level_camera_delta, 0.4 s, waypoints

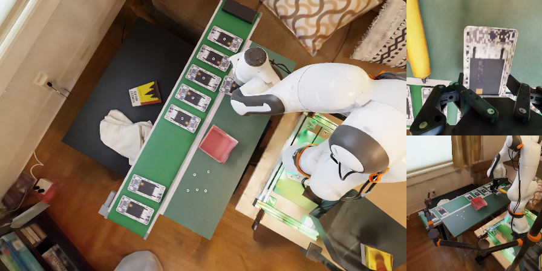R 162 1047 309, 1 100 -2, -39 -1 -92, 80. Camera 1407, 0 100 10, 100 0 0

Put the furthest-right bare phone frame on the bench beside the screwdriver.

R538535524502499502460
